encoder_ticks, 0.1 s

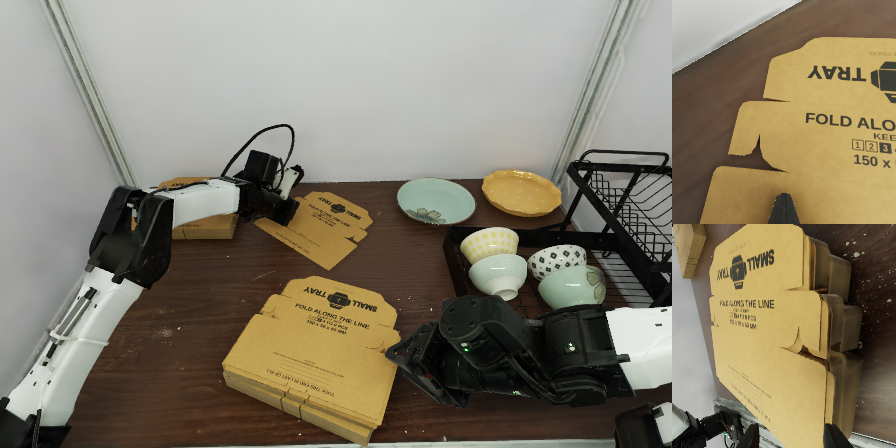R joints 74 66 31 -7 15 94, 132 -100 118, 45 61 -65, -25 -62 -75, 39. L joints -25 154 129 -19 2 10, 616 113 17, 63 -33 -70, -54 -83 -10, 0. Camera -191 -15 654, 76 1 -65, 0 -100 -2
2892,2801,2399,1967,2217,3122,39,1768,3805,3510,1837,2072,2167,0

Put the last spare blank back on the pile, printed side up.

2893,2801,2399,1967,2217,3122,40,1768,3797,3495,1831,2082,2165,0
